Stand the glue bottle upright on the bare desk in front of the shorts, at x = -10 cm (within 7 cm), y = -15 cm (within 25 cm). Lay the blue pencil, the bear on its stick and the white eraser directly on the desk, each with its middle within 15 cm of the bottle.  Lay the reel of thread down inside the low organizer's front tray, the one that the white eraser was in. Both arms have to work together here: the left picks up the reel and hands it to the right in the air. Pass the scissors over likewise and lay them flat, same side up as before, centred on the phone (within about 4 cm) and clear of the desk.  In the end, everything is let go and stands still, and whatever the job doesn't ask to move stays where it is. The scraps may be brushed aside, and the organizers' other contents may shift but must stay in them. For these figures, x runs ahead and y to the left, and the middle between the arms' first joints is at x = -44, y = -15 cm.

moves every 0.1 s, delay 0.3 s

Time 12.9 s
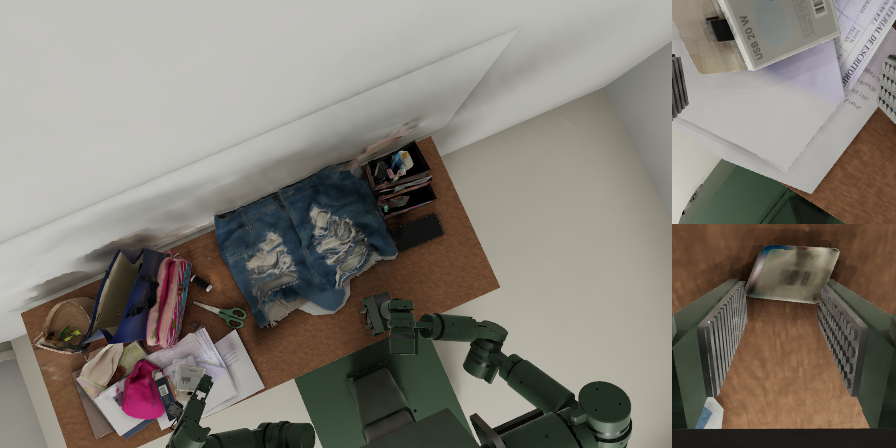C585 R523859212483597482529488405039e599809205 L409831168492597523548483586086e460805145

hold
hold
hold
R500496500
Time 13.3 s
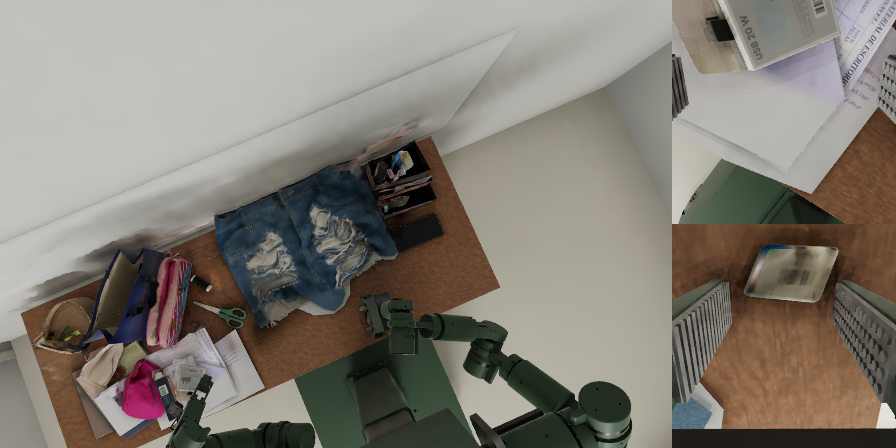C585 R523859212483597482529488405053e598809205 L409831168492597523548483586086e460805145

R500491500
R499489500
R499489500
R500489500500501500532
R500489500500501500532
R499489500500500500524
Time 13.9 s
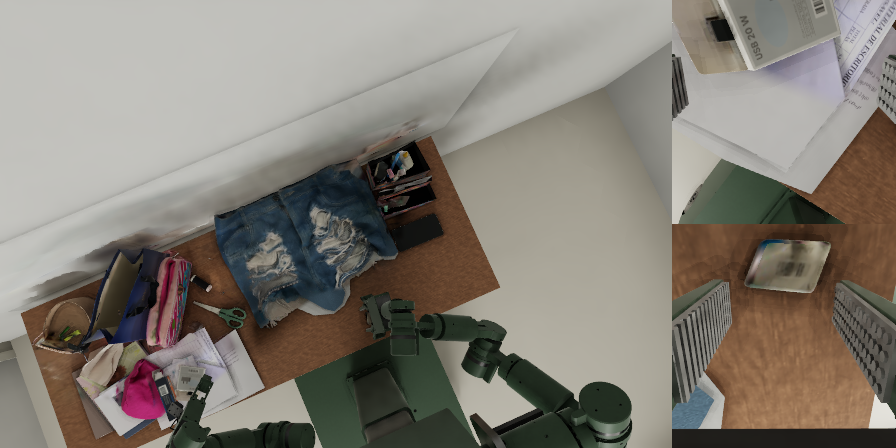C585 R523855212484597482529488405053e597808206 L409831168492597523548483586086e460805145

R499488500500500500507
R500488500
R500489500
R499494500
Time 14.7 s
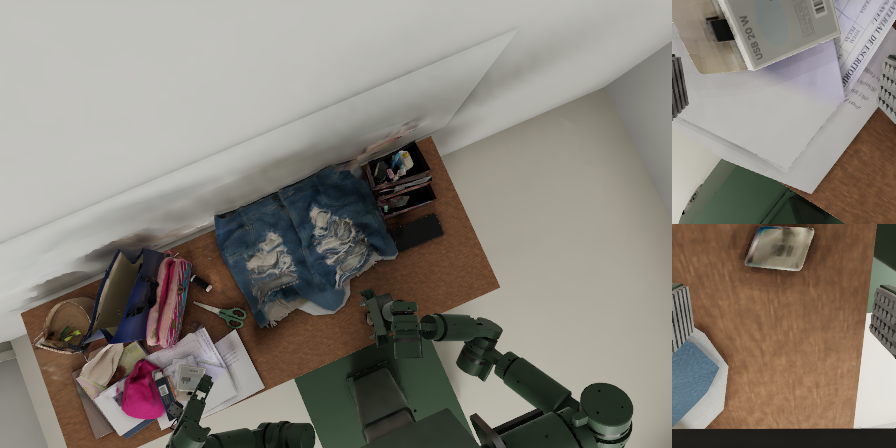C585 R523847212484597483528488405084e594805208 L409831168492597523548483586086e460805145

L491494517501502503500e494500502
L484489535503504506500e488499504
L481484550504507509500e483499505
L482481562504508510500e477498507
L487479572504509510500e473496508
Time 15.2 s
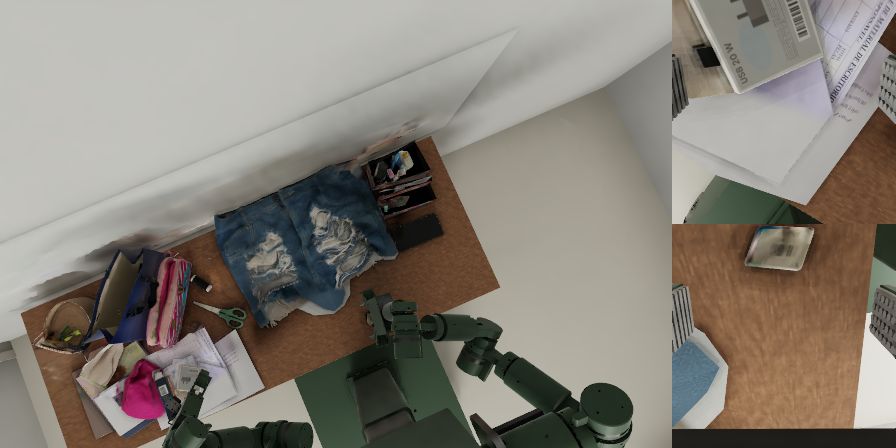C585 R523847212484597483528488405084e594805208 L405829177488596526552484584086e457805146

L495482576503510510500e470493509
L504488576502509508500e468492509
L512498571501508506500e466490508
L516510562499507504500e465488507
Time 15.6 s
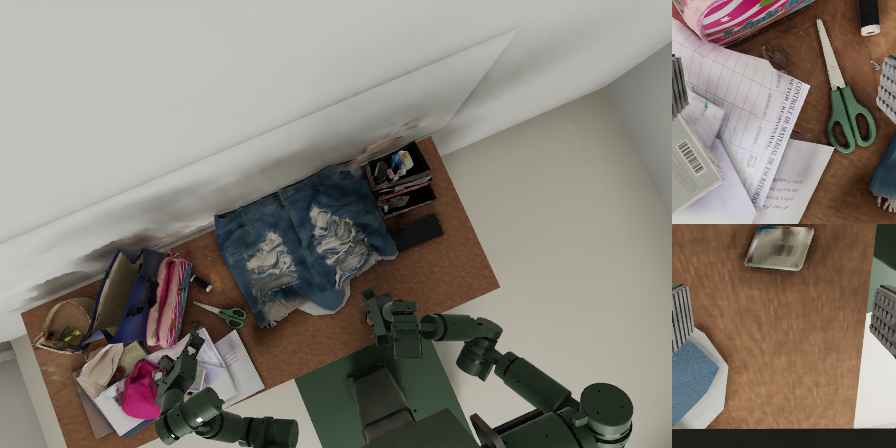C585 R523847212484597483528488405084e594805208 L400820208478591534565488575086e446803150

L517522549496504501500e466486507
L513532535495500499500e467484506
L506539522493497498500e469484504
L499543509492493497500e472484504
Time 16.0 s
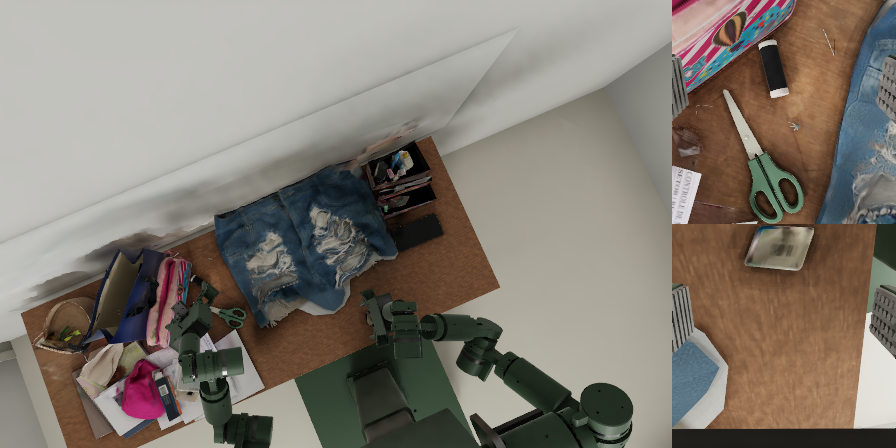C585 R523847212484597483528488405084e594805208 L407824237477591535573492568086e431798153

L492541501493491497500e475485502
L487537495493490498500e478486501
L486530491494490498500e483488501
L487521492496492499500e488492500
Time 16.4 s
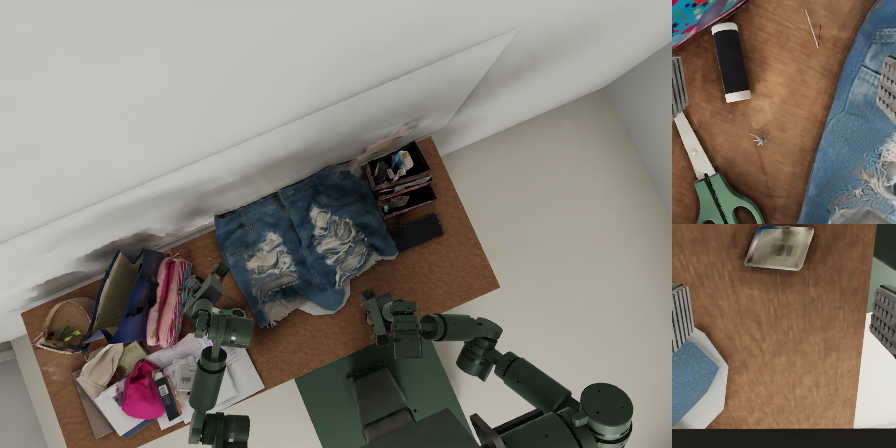C585 R523847212484597483528488405084e594805208 L408843242479595524566496575086e419791155

L492512495498495499500e493495500
L497503498e497498500
hold
hold
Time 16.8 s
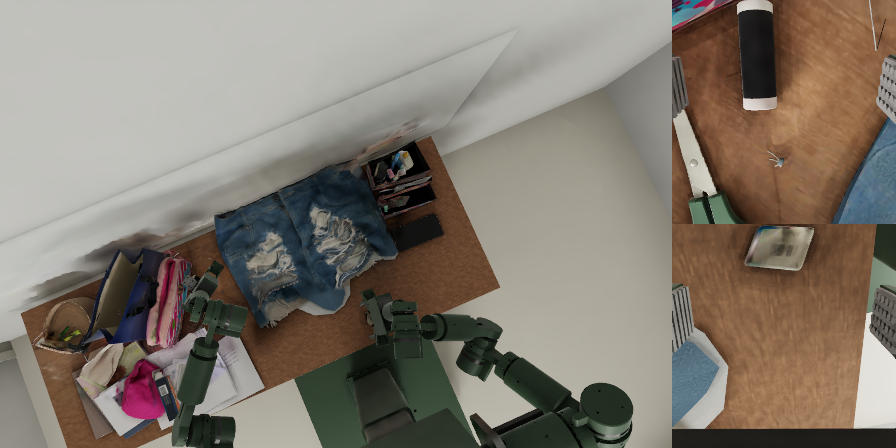C585 R523847212484597483528488405084e594805208 L404853239479597515556500583086e413788155

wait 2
L498502499500500500495
L496503497500499500495
L496504496500498500495
L496504496500498500491
L496505497500499500491
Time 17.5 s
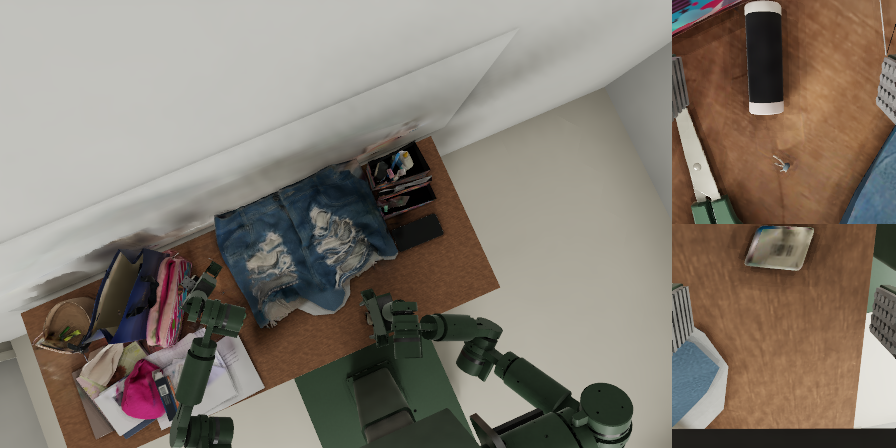C585 R523847212484597483528488405084e594805208 L403854239479597514556500583082e412788154

L496507499500499500491
L497510500500499500491
L498511501500500500491
L498509501499500500491
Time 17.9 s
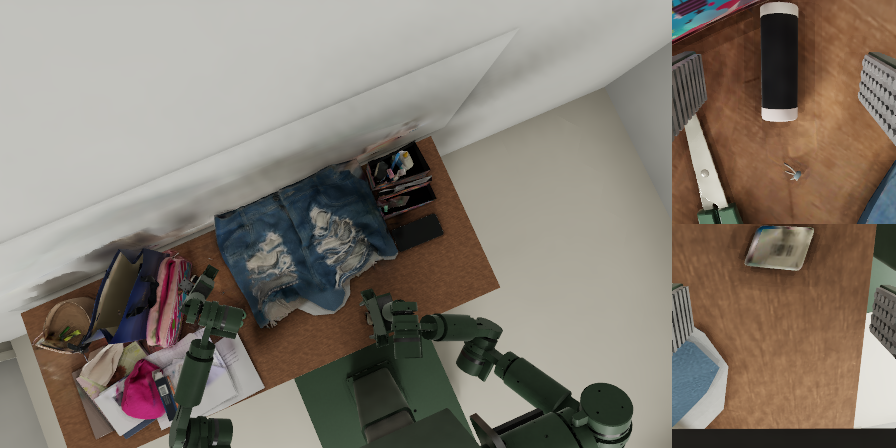C585 R523847212484597483528488405084e594805208 L401856238479597514554500584070e412789153

L498507500499500501491
L499503500500500500491
L500501500500500500491
L500500500500500500491
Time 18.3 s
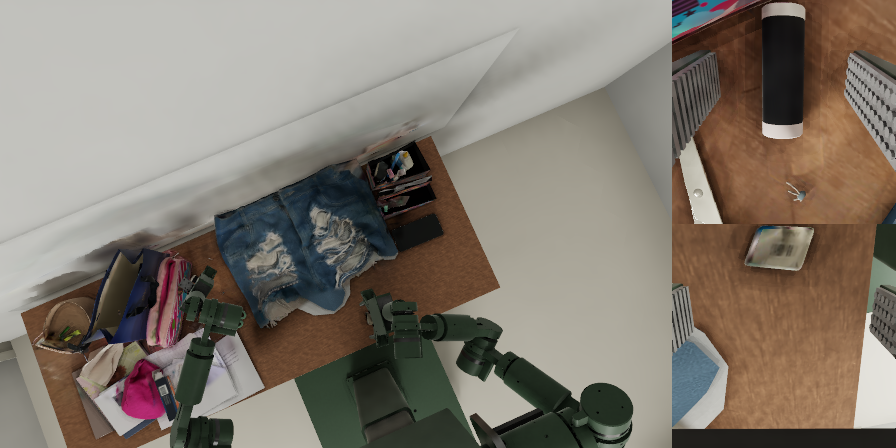C585 R523847212484597483528488405084e594805208 L400860238478597514553500585056e412789153

L501500500500500500491
L500500500500500500491
L500500500500500500491
L500500500500500500495
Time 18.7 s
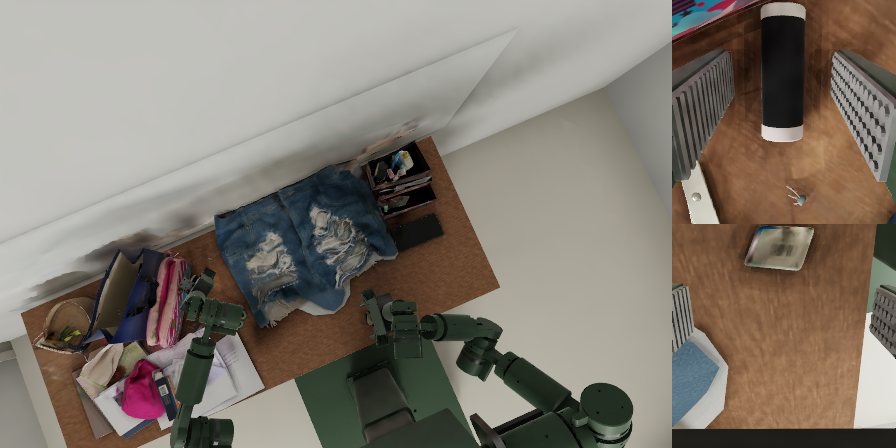C585 R523847212484597483528488405084e594805208 L400860238478597514553500585042e412789153

L500500500500500500491
L500500500500500500491
L500500500500500500495
L500500500500500500491
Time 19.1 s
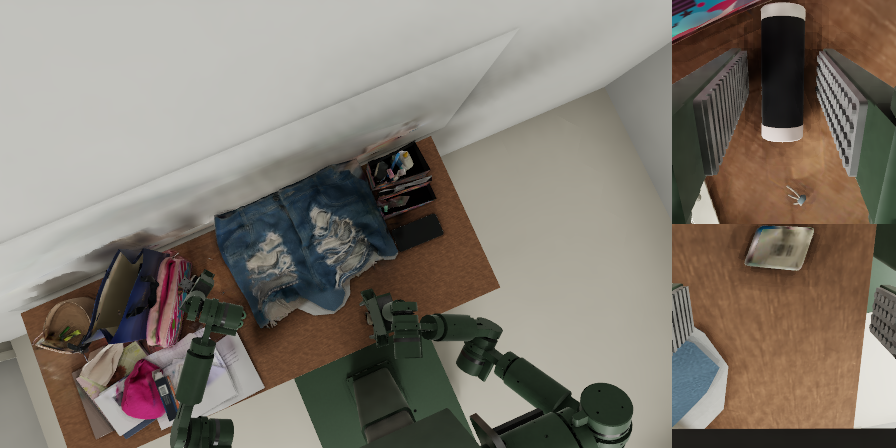C585 R523847212484597483528488405084e594805208 L400860238478597514553500585030e412789153

L500500500500500500491
L500500500500500500491
L500500500500500500491
L500500500500500500495
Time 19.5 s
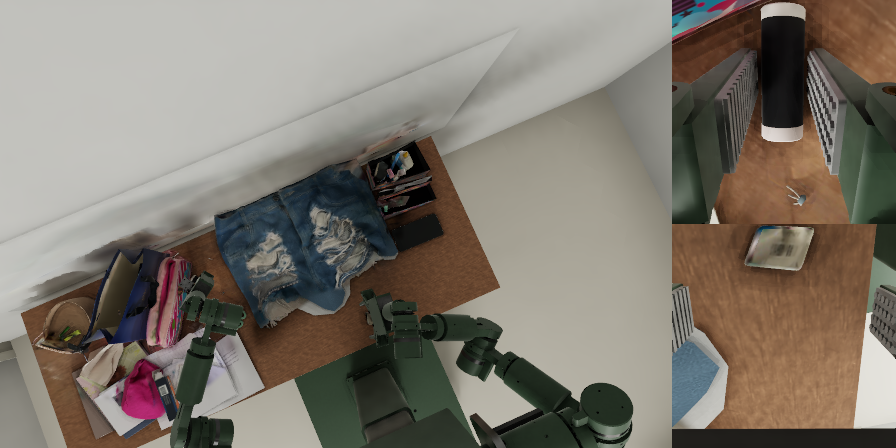C585 R523847212484597483528488405084e594805208 L400860238478597514553500585020e412789153

L500500500500500500495
L503496500500500500495
L506491499500500500505
L507490500
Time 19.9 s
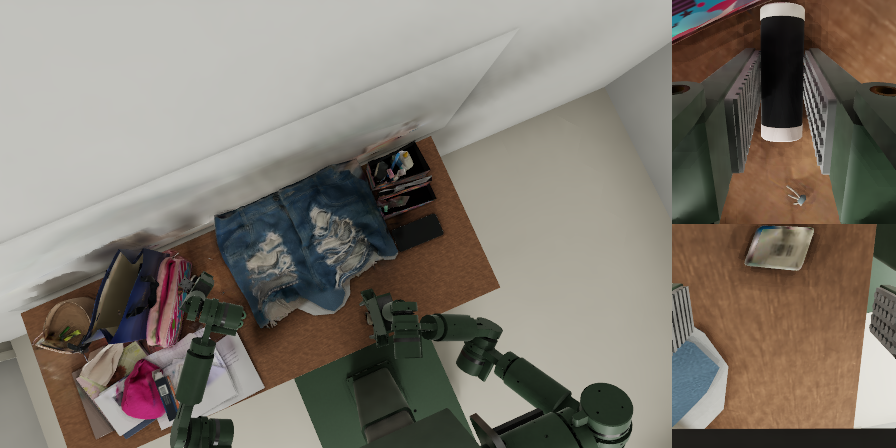C585 R523847212484597483528488405084e594805208 L400860238478597514553500585020e412789153

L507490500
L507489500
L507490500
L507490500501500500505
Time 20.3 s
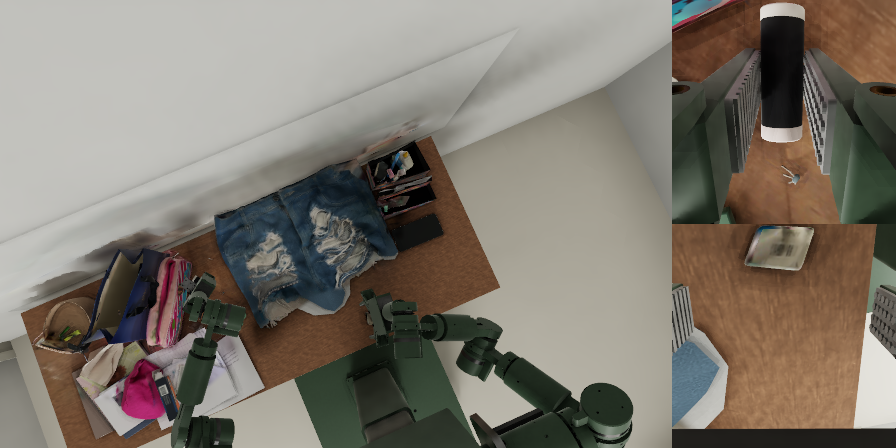C585 R523847212484597483528488405084e594805208 L403856238478597513553500585020e413789154

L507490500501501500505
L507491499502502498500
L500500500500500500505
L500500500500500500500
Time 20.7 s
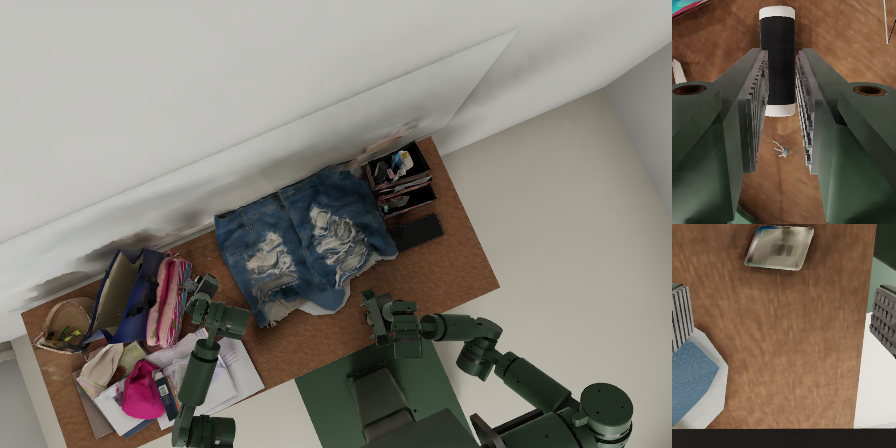C585 R523847212484597483528488405084e594805208 L406851237478597514554500584011e413788154

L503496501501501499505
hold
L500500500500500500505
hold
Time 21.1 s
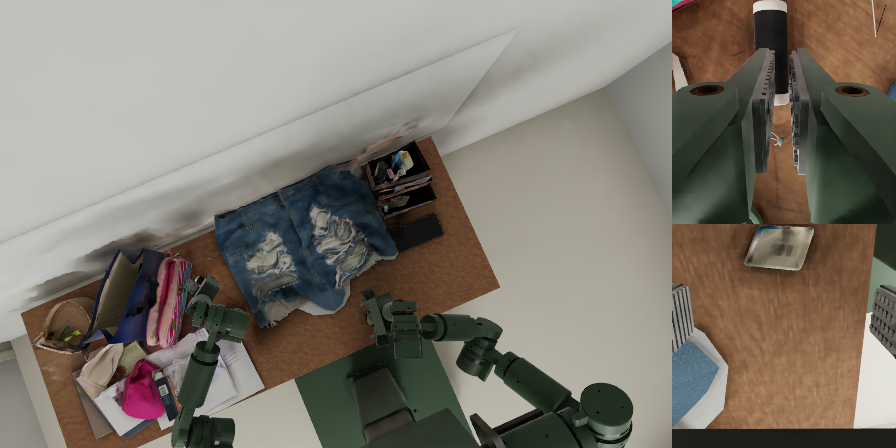C585 R523847212484597483528488405084e594805208 L406850237479597516555498584006e413789154

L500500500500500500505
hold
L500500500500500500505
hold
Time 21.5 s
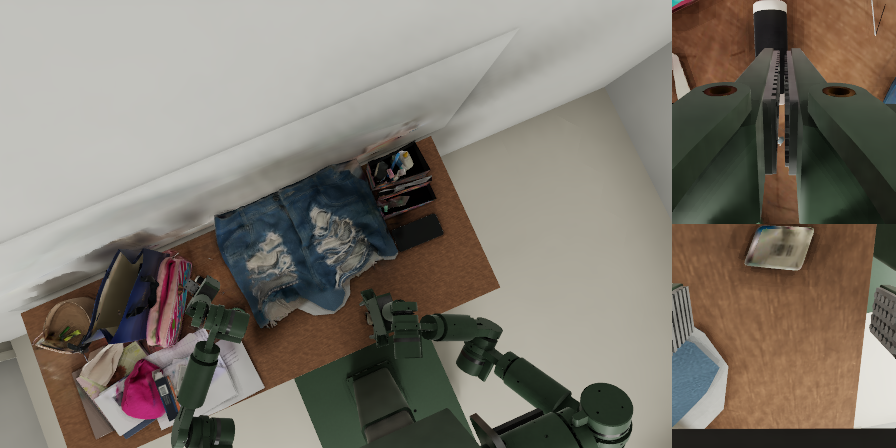C585 R523847212484597483528488405084e594805208 L406850237480597516555498584002e413789154

L500500500500500500505
hold
L499502499500499500538
L497505499500499500538
L496507500499499500530
L497506500499499501511
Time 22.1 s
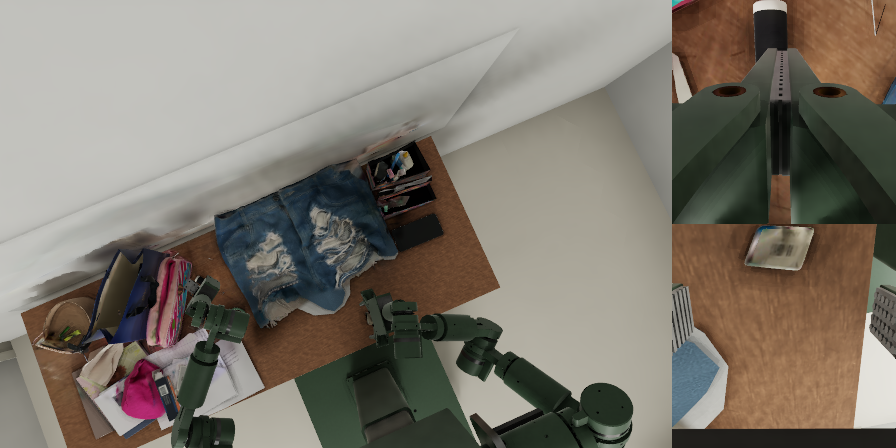C585 R523847212484597483528488405084e594805208 L406851237479597516554498584007e413789154

L497505500
L497507499499499500500
L497509500
L497509501
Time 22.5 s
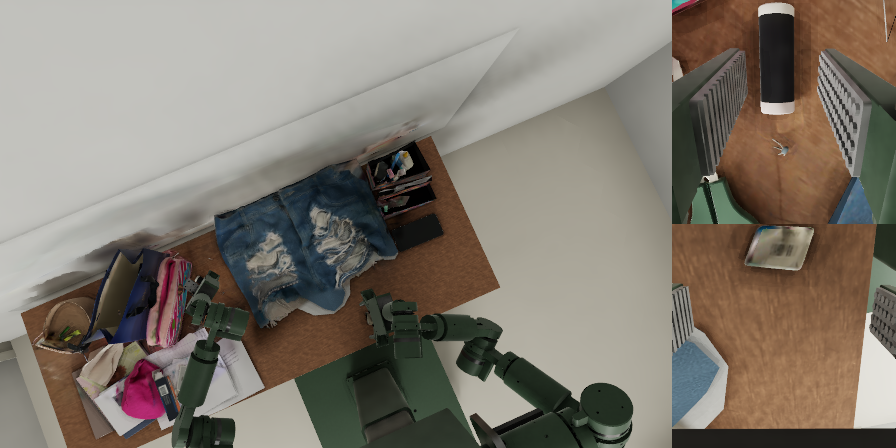C585 R523847212484597483528488405084e594805208 L405853237479597515553499585036e413789154

L497510501
L497510501
L498508501
L499507501
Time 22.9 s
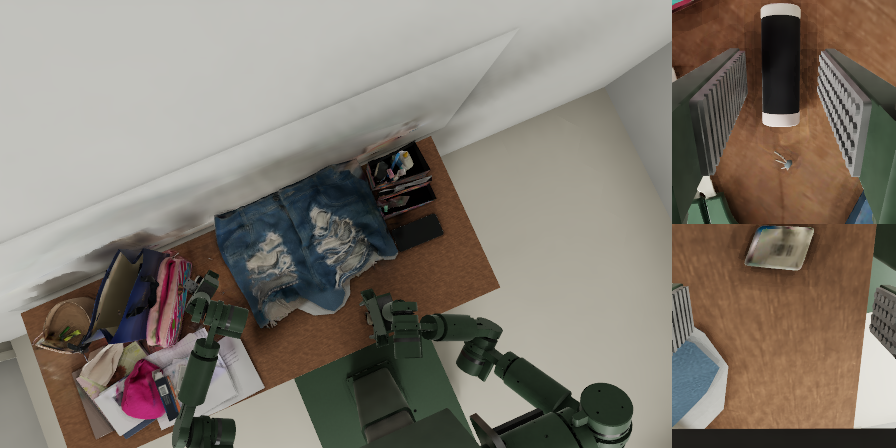C585 R523847212484597483528488405084e594805208 L403857238479597514553500585036e413789154

L499504500500499500495
L500501499500499500495
L500500500500500500495
L500500500500500500491
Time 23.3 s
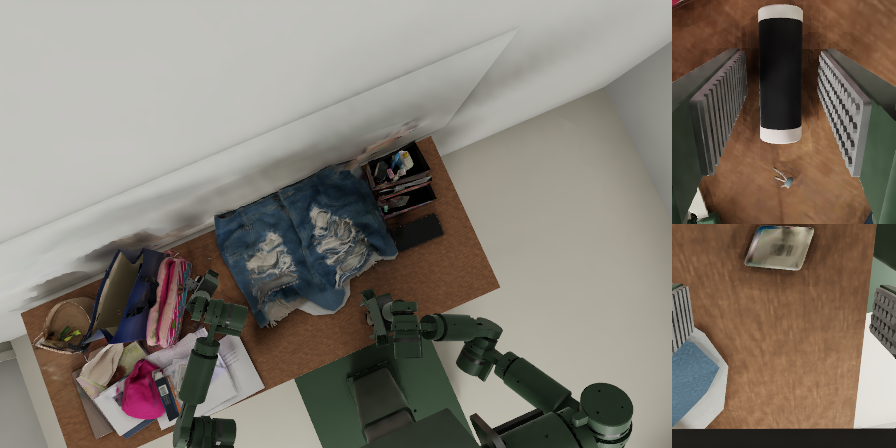C585 R523847212484597483528488405084e594805208 L403860238478597514552500585035e414790153

L500499500500500500495
L500500500500500500491
L500500500500500500491
L500500500500500500495
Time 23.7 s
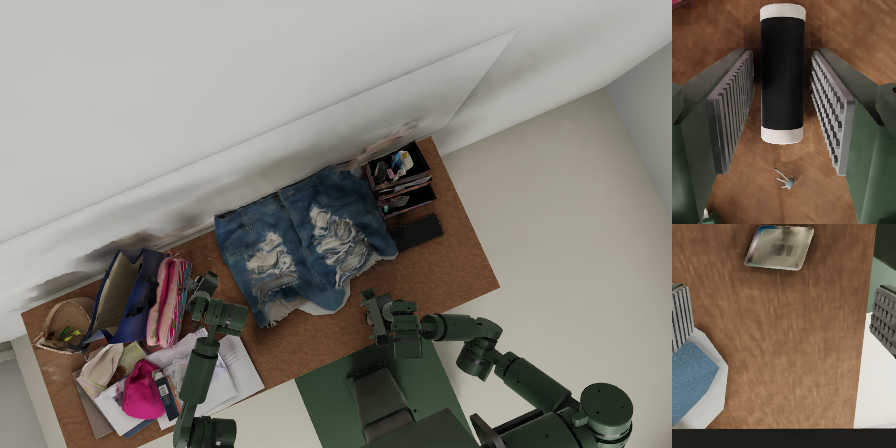C585 R523847212484597483528488405084e594805208 L403860238478597513552500585023e414790153

L500500500500500500491
L500500500500500500495
L500500500500500500495
L500494500500500500495
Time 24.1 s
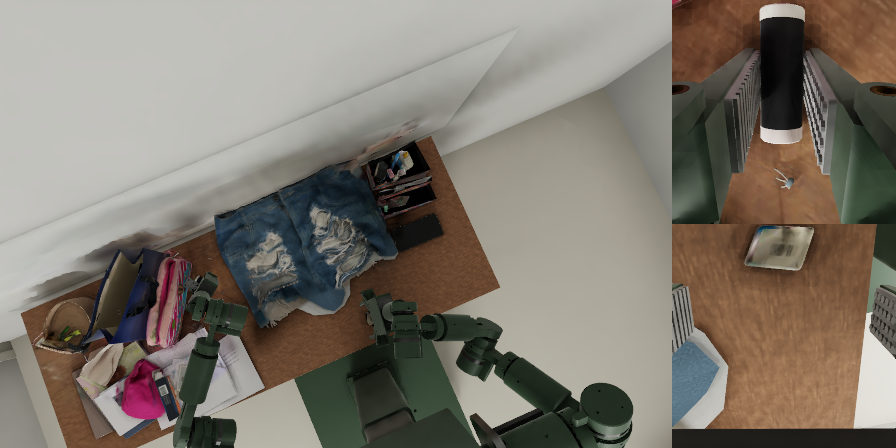C585 R523847212484597483528488405084e594805208 L403860238478597513552500585020e414790153

L500488500500500500505
L500486501
L500487501
L500487501
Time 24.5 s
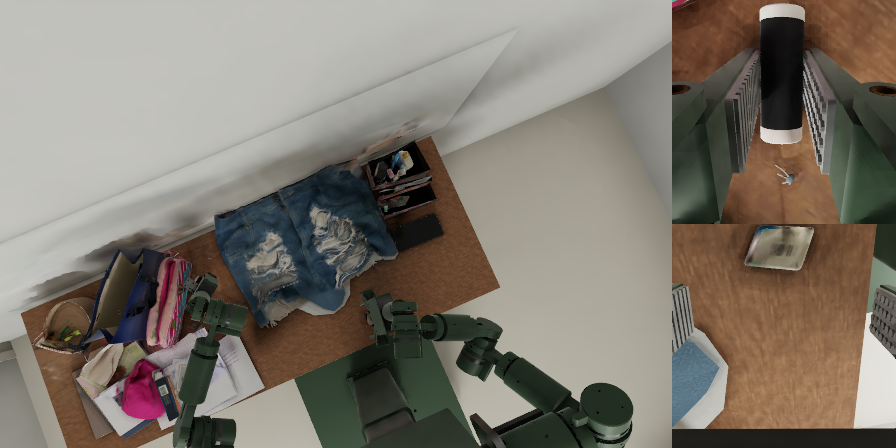C585 R523847212484597483528488405084e594805208 L403858238478597513552500585020e414789154

L500486500
L501487500502502499500
L503488501503503497500
L505490501505506494500
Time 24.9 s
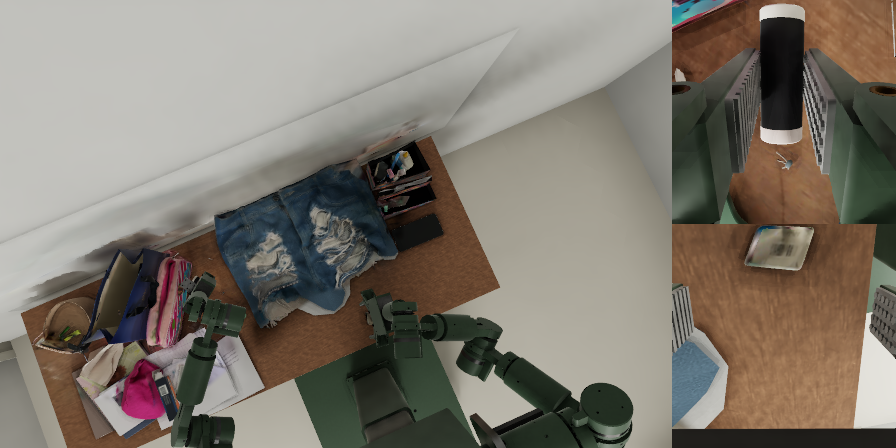C585 R523847212484597483528488405084e594805208 L403852238478597513552500585020e412788154

L507490501507508492500
L508491499508509491500
L509491500509510490500
L504496500505505494500
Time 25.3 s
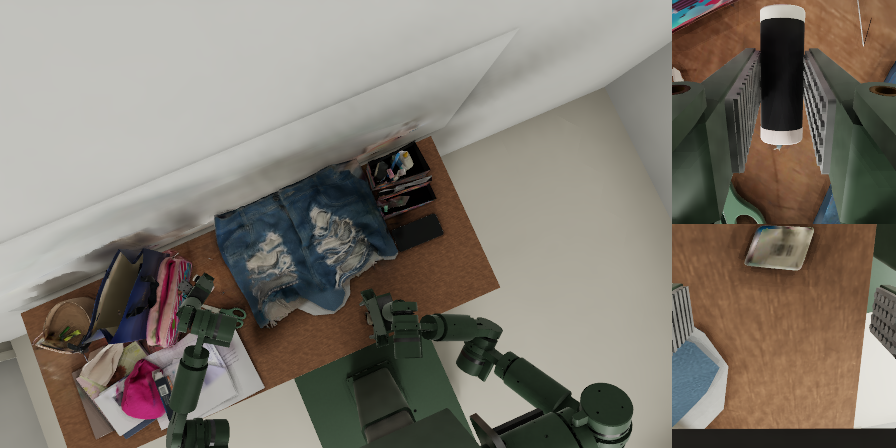C585 R523847212484597483528488405084e594805208 L406847238488597523559488580020e409790150

hold
hold
hold
L525500508503504498500e505504500
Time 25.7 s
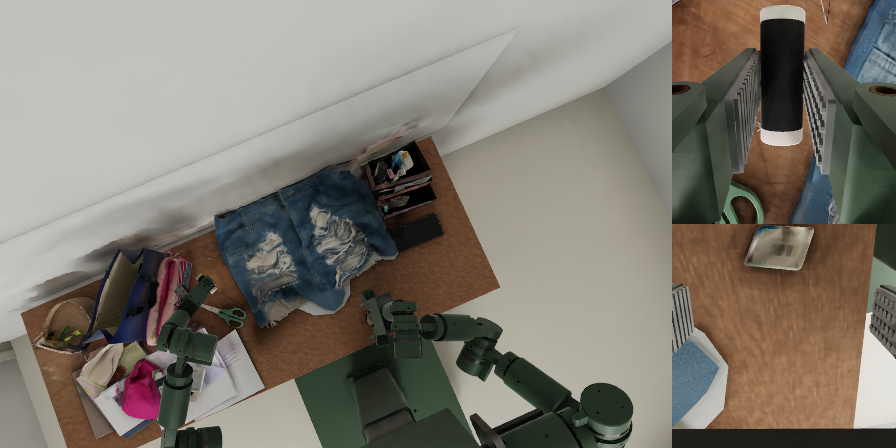C585 R523847212484597483528488405084e594805208 L408844239499595531564477573020e406794145

L589494524511513492500e519515501
L659480527519522483500e533524500
L604485512512514488500e521516499
L611473497511514485500e524515498
L659448487516520476500e534520497
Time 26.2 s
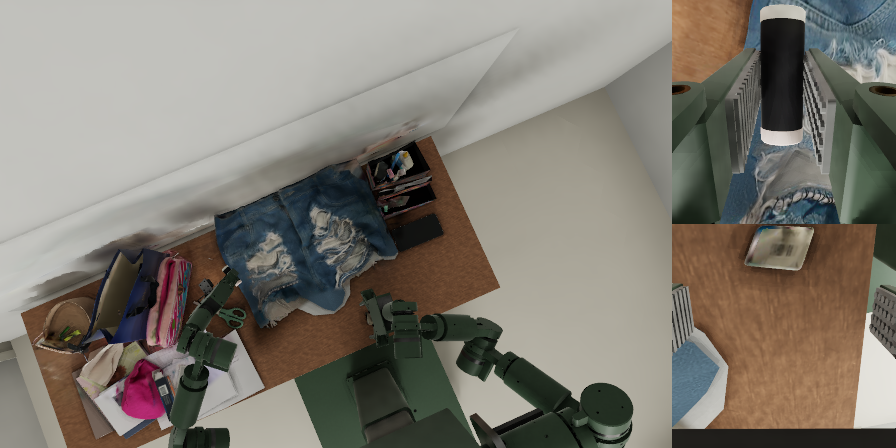C585 R523847212484597483528488405084e594805208 L447840248520587545572456554020e412798145

L615457478510515481500e526515496
L541483489503506493500e509506498
L506497498
hold
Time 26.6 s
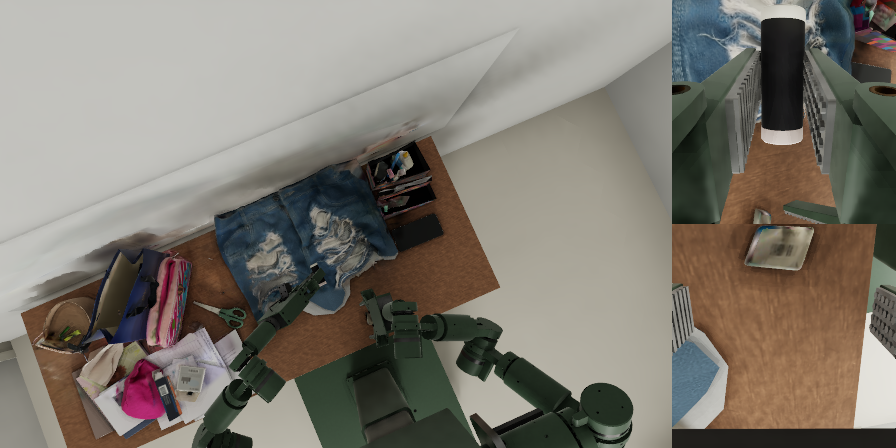C585 R523847212484597483528488405084e594805208 L497824243551569551566430528020e422805144

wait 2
R496496506499499503500e502499504
R484485521495497511500e506496514
R471469540493496521500e509491524
R465450555494497528500e512488530
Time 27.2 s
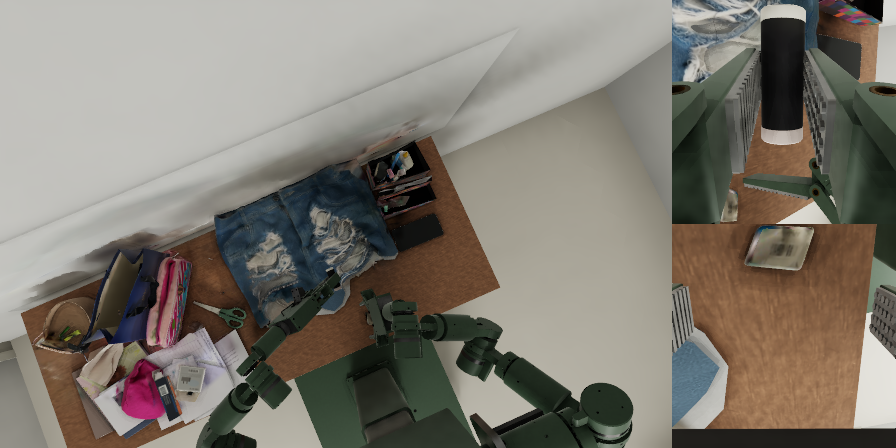C585 R522846213482597482529488405084e595805210 L499823242552569550566430528020e424805144

R467437560497498530500e512485530
R475437555499500528500e510487525
R487457537500500518500e507492515
R497484514500500506500e502496506
